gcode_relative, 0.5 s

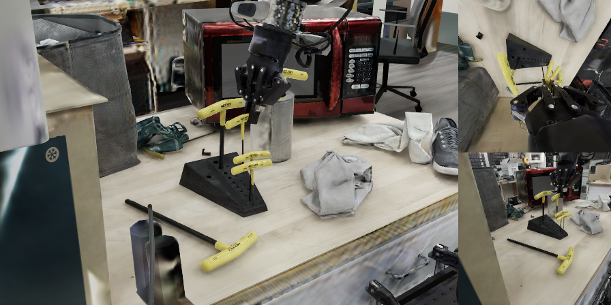R 479 159 186, 0 33 -94, -100 -5 -2, 12. Camera -276 772 533, 74 -55 -40, -60 -80 0

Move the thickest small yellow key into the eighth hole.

G91 G1 X0.0 Y-3.4 Z-20.8 A-0.1 B-0.1 C-0.2 S0.0
